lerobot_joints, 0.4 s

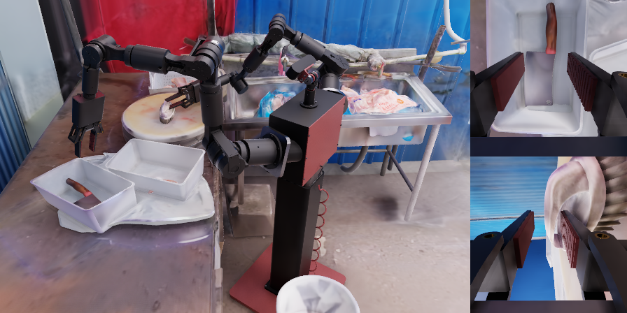R joints 37 87 97 85 126 69 -56, 526 162 158, 27 96 -10, -5 -9 -100, 30. L joints -105 69 -41 86 9 78 23, 413 685 231, 26 11 -96, 1 -99 -11, 48. Camera -680 1331 1002, 48 -67 -56, -81 -59 0
{"right_j1.pos": 36.5, "right_j2.pos": 87.4, "right_j3.pos": 96.5, "right_j4.pos": 85.2, "right_j5.pos": 126.2, "right_j6.pos": 68.9, "right_j7.pos": -56.0, "right_grip.pos": 35, "left_j1.pos": -104.7, "left_j2.pos": 69.0, "left_j3.pos": -41.3, "left_j4.pos": 86.2, "left_j5.pos": 9.4, "left_j6.pos": 78.1, "left_j7.pos": 22.8, "left_grip.pos": 56}

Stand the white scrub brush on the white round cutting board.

{"right_j1.pos": 37.1, "right_j2.pos": 87.3, "right_j3.pos": 96.3, "right_j4.pos": 86.3, "right_j5.pos": 126.1, "right_j6.pos": 68.9, "right_j7.pos": -56.1, "right_grip.pos": 37, "left_j1.pos": -104.7, "left_j2.pos": 69.0, "left_j3.pos": -41.3, "left_j4.pos": 86.2, "left_j5.pos": 9.4, "left_j6.pos": 78.1, "left_j7.pos": 22.8, "left_grip.pos": 57}
